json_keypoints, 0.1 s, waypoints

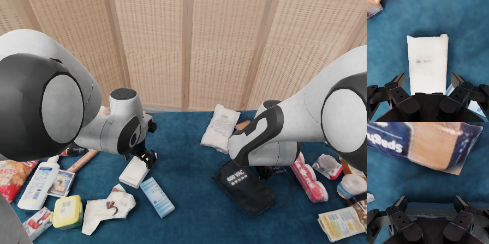R 476 -207 19, -1 1 -100, -77 -64 0, 85. L 481 207 44, 0 1 -100, -38 -92 -1, 85. Camera -4 36 784, 68 1 -73, 3 -100 1
{"right": {"points": [477.2, -207.9, 138.5, 516.5, -173.4, 18.4, 436.0, -240.8, 18.6]}, "left": {"points": [481.8, 206.2, 164.3, 461.2, 158.7, 44.0, 501.5, 255.6, 44.6]}}

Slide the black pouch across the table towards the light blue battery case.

{"right": {"points": [424.9, -158.3, 148.5, 461.0, -120.4, 28.5, 388.8, -196.5, 28.6]}, "left": {"points": [481.8, 206.8, 144.3, 461.6, 158.5, 24.2, 501.0, 255.8, 24.3]}}
